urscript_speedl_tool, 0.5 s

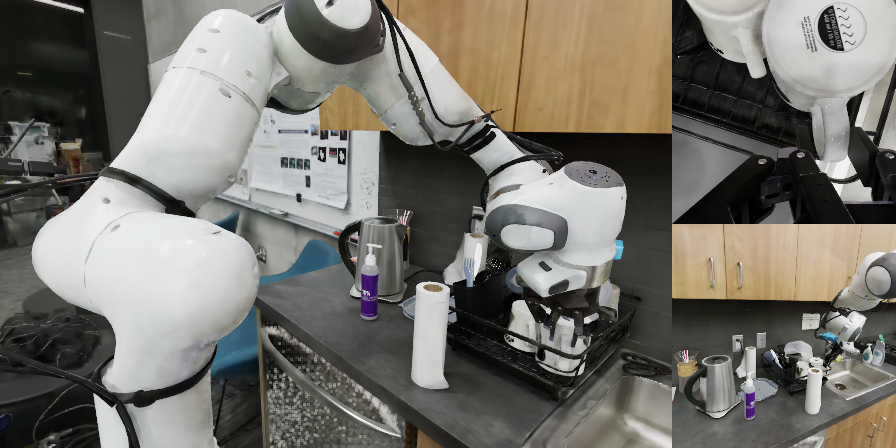R 416 373 644, 21 91 36, 83 3 -55, 31. Camera 517, 0 24 97, 100 0 0

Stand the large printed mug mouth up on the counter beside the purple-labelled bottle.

speedl(in_tool([-0.006, -0.009, 0.024, 0.01, 0.01, 0.00]), a=5)
rq_move(163)
